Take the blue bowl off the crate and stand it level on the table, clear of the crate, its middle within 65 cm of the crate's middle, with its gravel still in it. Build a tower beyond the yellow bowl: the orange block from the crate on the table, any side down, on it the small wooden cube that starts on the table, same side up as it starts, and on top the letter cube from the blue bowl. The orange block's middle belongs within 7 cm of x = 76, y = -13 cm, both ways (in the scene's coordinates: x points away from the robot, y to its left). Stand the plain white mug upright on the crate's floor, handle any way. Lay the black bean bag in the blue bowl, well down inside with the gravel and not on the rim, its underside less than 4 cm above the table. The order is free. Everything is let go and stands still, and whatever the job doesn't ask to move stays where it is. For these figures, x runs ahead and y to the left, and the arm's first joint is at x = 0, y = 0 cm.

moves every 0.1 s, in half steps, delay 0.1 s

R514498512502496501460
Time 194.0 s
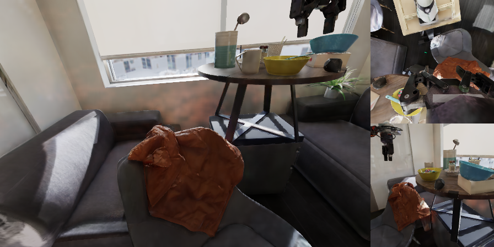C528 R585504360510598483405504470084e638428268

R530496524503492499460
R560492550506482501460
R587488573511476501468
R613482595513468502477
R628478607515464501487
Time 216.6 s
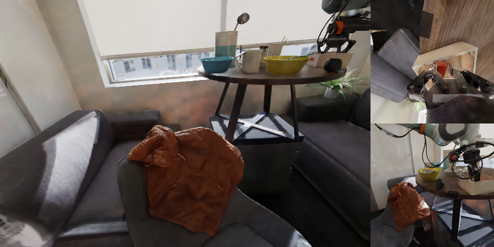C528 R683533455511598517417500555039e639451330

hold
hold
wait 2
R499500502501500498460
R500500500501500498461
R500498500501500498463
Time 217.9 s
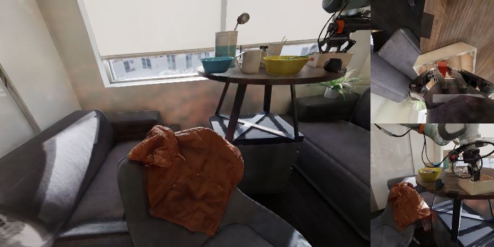C528 R683532455511598517417500555029e639450329

R485396481500496500490
R453376469497486501490
R422368463497478501490
R378396457497472501490
R347428452496470500490
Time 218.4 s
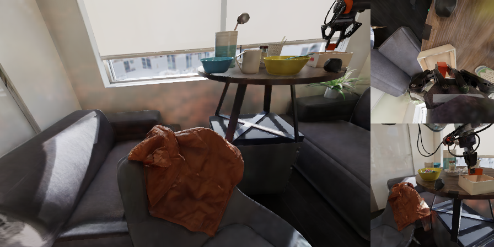C528 R676513452510598520413499549029e638444322

R328470451496468500490
R321498450496468500490
R322510462496468500490
R327514478497470501490
R331512502500472500490
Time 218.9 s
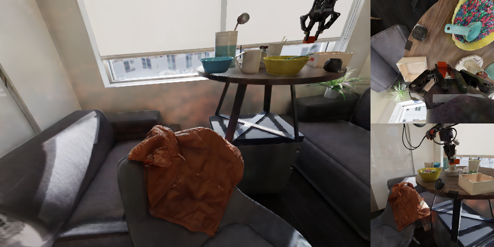C528 R641506445506598520404500527029e632437312

R334512522500472500490
R341512545500472500490
R342514568501472498490
R346522593501472498490
R346532606499470497490
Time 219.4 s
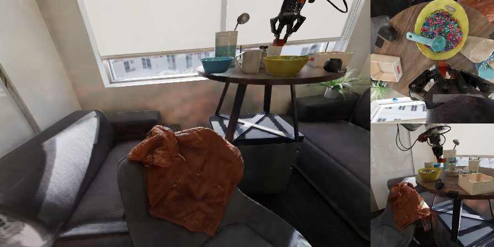C528 R607507446501598521400499507029e626439313

R363558603496472498490
R375576598496472498490
R409592582496476500490
R436598564496478500490
R465584547496486503490
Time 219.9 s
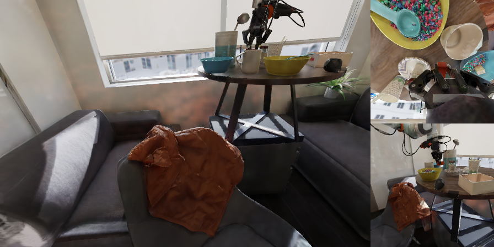C528 R584517458499598521401501489029e617451327

R482568536498490504490
R490540529500496504490
R493520523
R495508520
R495506518
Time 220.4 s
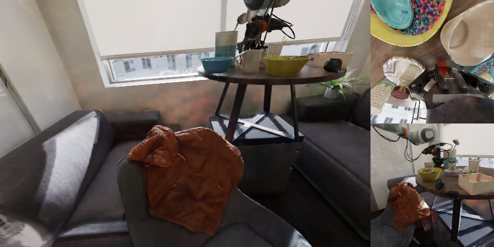C528 R581527461499598520401502484029e615456332

R495506518
R496506516
R497508514
R498506508
R500504504
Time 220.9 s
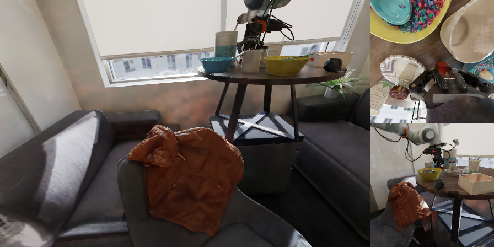C528 R580528463496598520401500484029e615458333

hold
R502498496
R503496495
R504498493
R504498493
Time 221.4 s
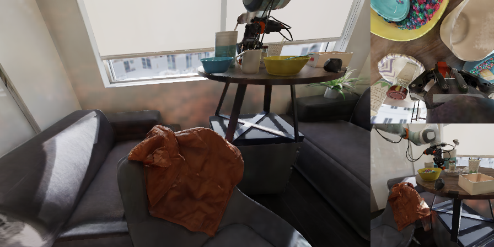C528 R580528464496598520401500484029e615459334

R503498495
R503498495
R500498496
R500498496
R500498496
R498508495
R498516495
R496522494498500499490
R498520495
R497522496
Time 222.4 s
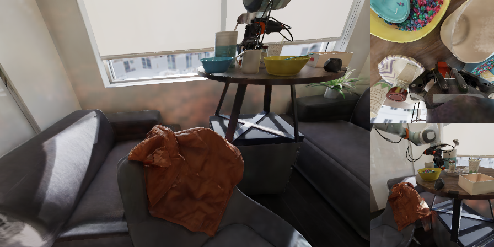C528 R580529463497598519401500484029e615459334

R496526498499500497490
R496528498
R496532500
R497526501
R498520504
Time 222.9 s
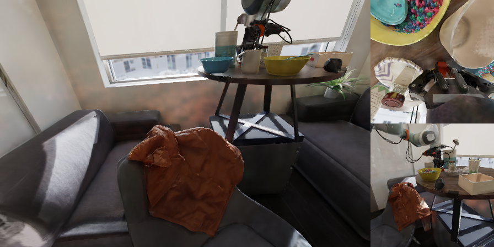C528 R580532462497598518401500483029e614459334

R500514504
R501512507
R501512507
R499512506
R499510506
R500508504
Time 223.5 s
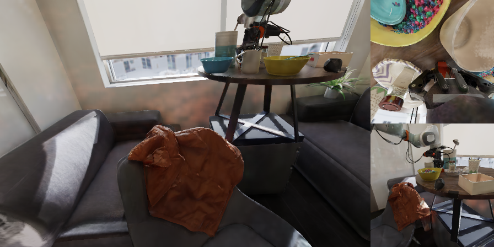C528 R580533462497598518401500483029e614459335

R501504503
hold
hold
hold
hold
R503500499498500499514
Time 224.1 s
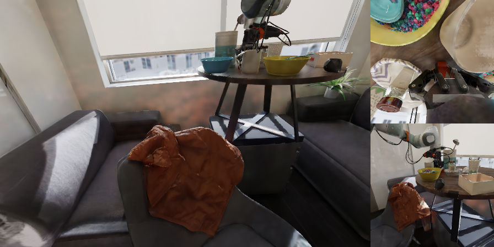C528 R579534463497598519401501483029e614459335

R503500499498500499512
R503500499498500499512
R501498498498500499506
R500480496
R501464494
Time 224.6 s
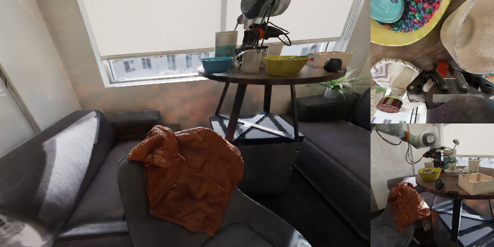C528 R580534463498598519401501483041e614459334

R500426487500490500500
R501390480503480504500
R503352468504466504500
R505330458505454507500
R509330442507450508500
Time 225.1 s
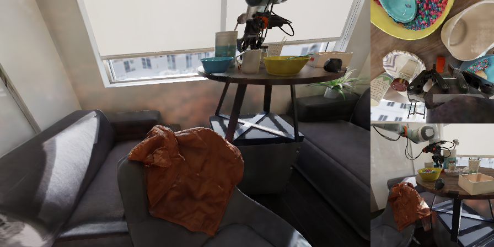C528 R580521462497598522403502475040e615455331

R512340432506448510500
R516384414504452511500
R520424398502456510500
R522478395500460509500
R520512398502462510500
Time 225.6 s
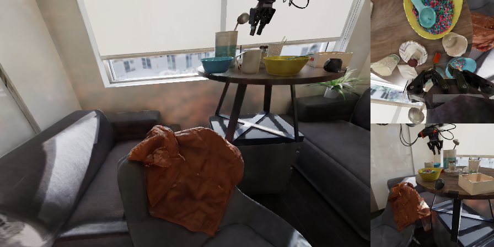C528 R585496453489596525413502451040e622444320

R510534422503468508500
R503540441504474509500
R495528462504482506500
R491512473504488506500
R488496480504492506500
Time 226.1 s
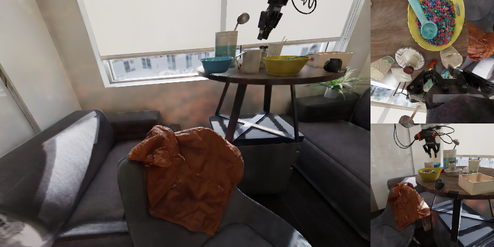C528 R588502443484596523421501439040e626437311

R488488485503492508500
R488484487503494508500
R490486488504494506500
R494488490502496505500
R495492493
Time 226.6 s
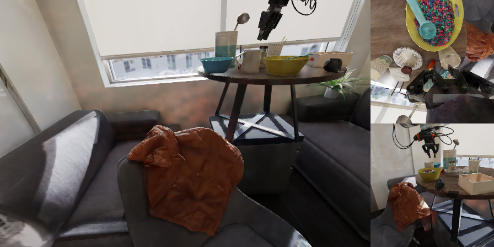C528 R587502442482596523422500437040e626437309

R497498496
hold
hold
R498502504
hold
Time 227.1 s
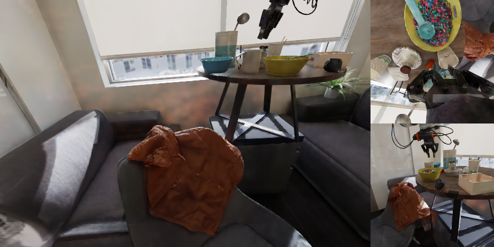C528 R587501441480595523423499437040e627436308

R500500504
R500500504
R500500504
R500500504
R500500504
R496520509
R491542513
R486572520
R481594524
R480590521
R482576518
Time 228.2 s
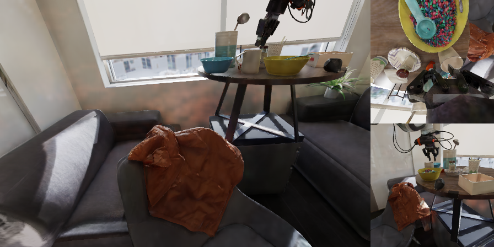C528 R586510443480595523422500437040e626437311

R488546510
R491520504
R494504499
R495498497
R495498497
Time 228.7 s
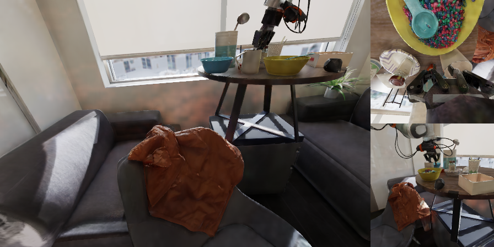C528 R584518445480595523422499437040e625439314

R495500497
R495500497
R495500497
hold
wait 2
R504500500
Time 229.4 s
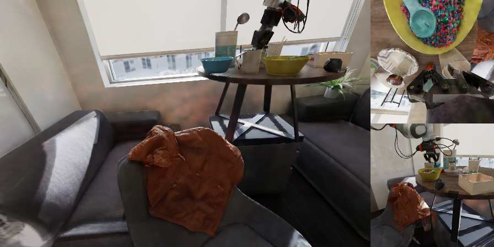C528 R583517445480595523423499437040e625439314

R504500500
R504500500
hold
hold
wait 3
R501498498500498500460
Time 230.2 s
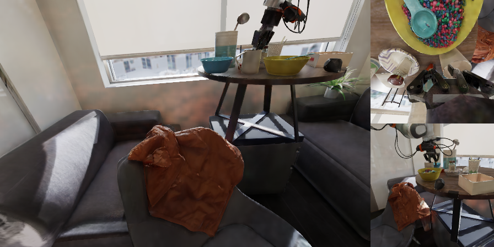C528 R584518445480595523423499437040e625439314

R501498498500500500460
R501498498500500500462
R501496498500500500472
R501496498500500500481
R501496498500500500491
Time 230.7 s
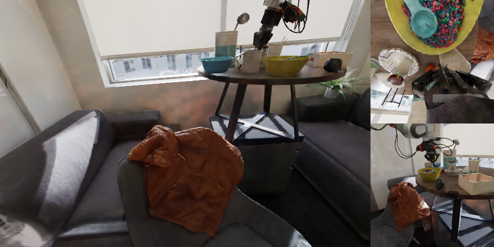C528 R584517445480595523423500436007e625439314

R501496498500500500494
R501494498500500500494
R501480498500500500494
R501464498
R501426498500506500494
R504390497500510500494
R516354499500522500494
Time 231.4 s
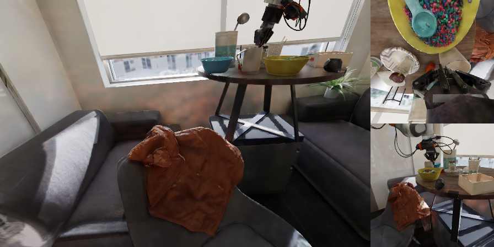C528 R584513445480595524423499437006e625439313

R530330502499530497494
R566338502499536497494
R595352503499538497494
R631398501497540496494
R656436502497540496494
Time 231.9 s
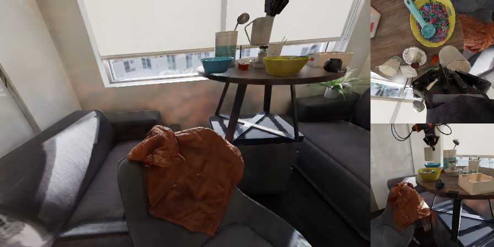C528 R593486443483595527413498450006e628436307

R669476502498540495494
R673502504498540495494
R671520503497540496494
R667526506497540496494
R665528516499540497494
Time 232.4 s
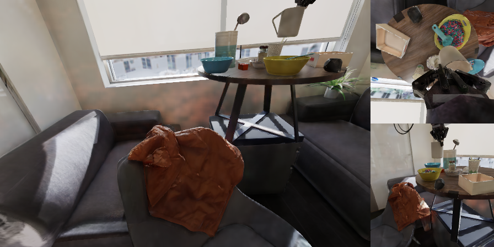C528 R625482443490595529404498471006e633434304

R664528522502538496494
R661530532504538497494
R661536541504538497494
R659540549501540498494
R658542555501540498494
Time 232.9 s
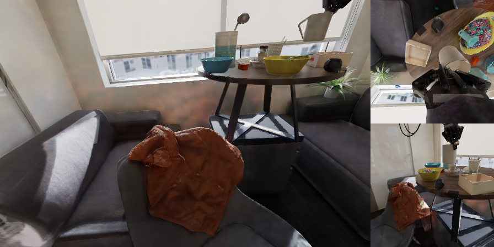C528 R658488444497595530400499493006e638435306

R646536562503536499494
R637530567503534499494
R614524567503530499494
R598518563503526499494
R574512557503520499494
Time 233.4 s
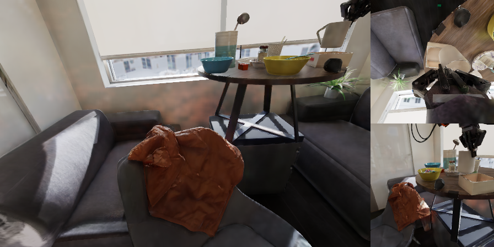C528 R684496448503596529401499513006e643439315

R557508551503516499494
R535502542501512498494
R518498536501510498494
R508494529500506500494
R504494524
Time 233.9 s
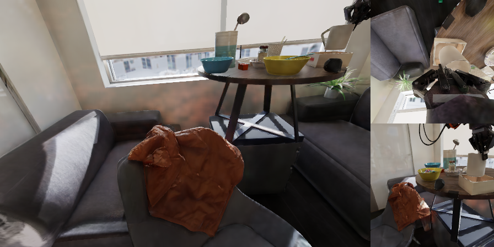C528 R693498452506595530402500520006e645444320

R503494521
R504496520
R505496521
R504492518
R503488513
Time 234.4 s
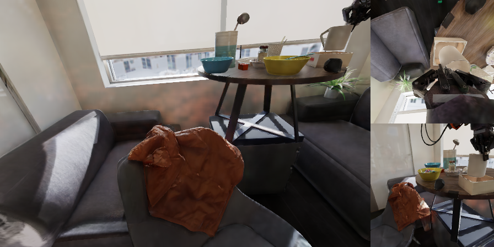C528 R693499454506596528402499522006e645445323

R499486506
R496488503
R496494498
R497500496
R497502496
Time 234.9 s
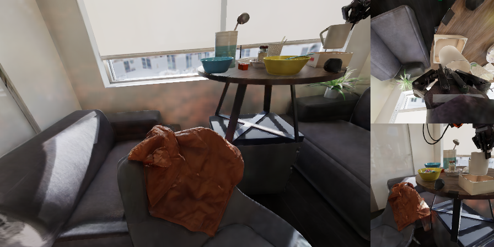C528 R693497456506595529402500522006e646446324

R497502496
R497502496
R500502496
R500502496
R500502496
R500502496
R497502496
R497502496
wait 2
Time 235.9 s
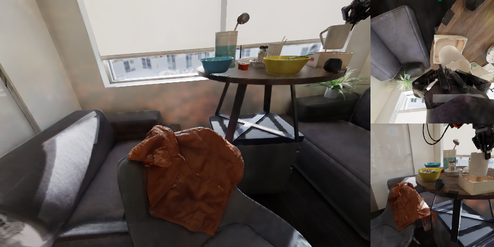C528 R693498455506596529402499522006e646446324

hold
R499496497
R499496497
hold
hold
hold
